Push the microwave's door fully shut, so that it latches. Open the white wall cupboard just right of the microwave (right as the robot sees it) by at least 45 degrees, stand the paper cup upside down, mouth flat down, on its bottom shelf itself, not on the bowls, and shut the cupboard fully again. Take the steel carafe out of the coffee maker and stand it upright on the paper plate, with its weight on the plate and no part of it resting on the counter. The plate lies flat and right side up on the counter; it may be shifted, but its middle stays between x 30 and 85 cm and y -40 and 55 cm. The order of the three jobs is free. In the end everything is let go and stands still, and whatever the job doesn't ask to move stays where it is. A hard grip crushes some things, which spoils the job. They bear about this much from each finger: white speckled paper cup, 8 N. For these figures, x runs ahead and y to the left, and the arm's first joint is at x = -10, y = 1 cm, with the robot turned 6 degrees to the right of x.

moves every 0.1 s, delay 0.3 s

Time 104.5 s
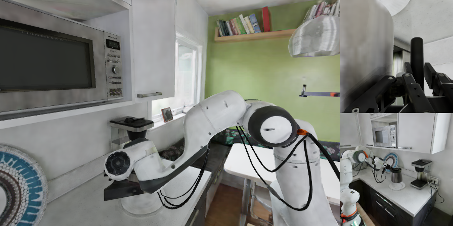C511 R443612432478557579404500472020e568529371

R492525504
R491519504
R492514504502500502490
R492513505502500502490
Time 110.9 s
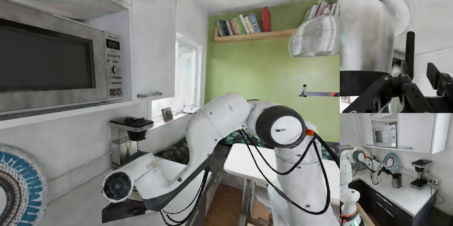C511 R447619417478558579404500473029e569528368

hold
hold
hold
hold
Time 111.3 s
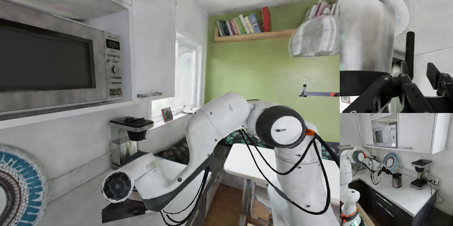C511 R447619417478558579404500473029e569528368

done
